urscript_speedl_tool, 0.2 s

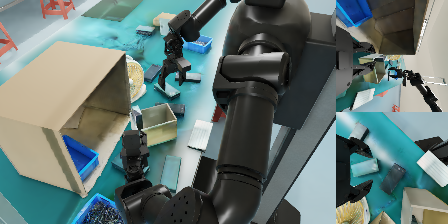R 25 800 1013, 0 100 0, -89 0 -46, 82. L -118 699 623, -12 24 96, 99 0 12, 30. Camera 872, 0 69 73, 100 0 0

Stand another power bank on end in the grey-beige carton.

speedl(in_tool([-0.021, -0.033, 0.020, 0.00, -0.26, -0.33]), a=5) # right
rq_move(27) # right
speedl(in_tool([0.000, 0.000, 0.000, 0.00, 0.00, 0.00]), a=5) # left
rq_move(173) # left
